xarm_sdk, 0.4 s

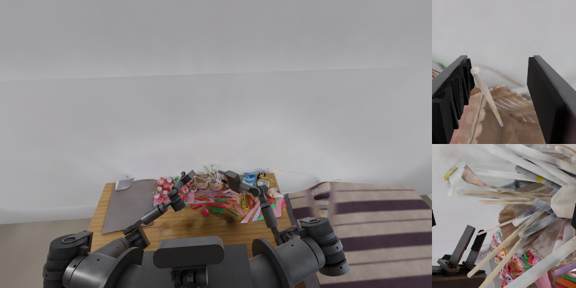R 575 -141 152, 65 66 -37, -25 -27 -93, 90. L 622 86 142, 78 -31 -54, 16 -75 65, 34. Camera -100 -58 1285, 66 -4 -75, -7 -100 0
right.set_servo_cartesian([574.7, -141.4, 152.4, -111.9, -0.4, -44.1])
right.set_gripper_position(798)
left.set_servo_cartesian([621.9, 86.1, 142.1, 129.9, -32.4, 44.5])
left.set_gripper_position(305)

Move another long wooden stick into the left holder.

right.set_gripper_position(801)
left.set_servo_cartesian([599.5, 73.6, 171.2, 132.7, -31.6, 38.1])
left.set_gripper_position(239)
